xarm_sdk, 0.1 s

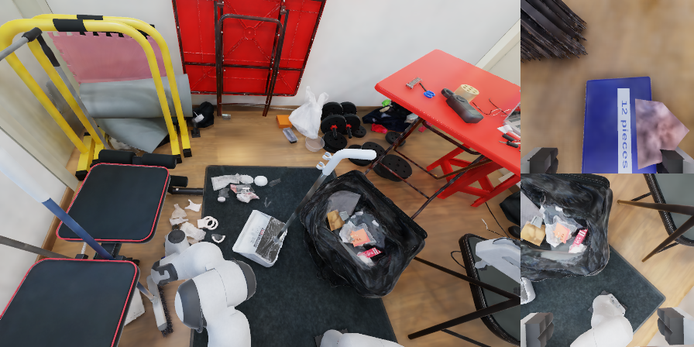R 152 -472 694, 0 0 -100, -76 -64 0, 78. L 496 477 25, -6 21 -98, 96 26 -1, 69. Camera 177 237 1203, 56 -21 -80, -17 -98 13
right.set_servo_cartesian([151.9, -471.6, 694.1, 179.9, -0.2, -49.9])
right.set_gripper_position(850)
left.set_servo_cartesian([495.8, 476.6, 24.7, -179.6, -12.7, 105.1])
left.set_gripper_position(748)

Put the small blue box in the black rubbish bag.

right.set_servo_cartesian([151.8, -471.6, 694.0, 179.9, -0.1, -49.9])
left.set_servo_cartesian([504.3, 481.1, 16.2, -180.3, -12.8, 104.8])
left.set_gripper_position(781)
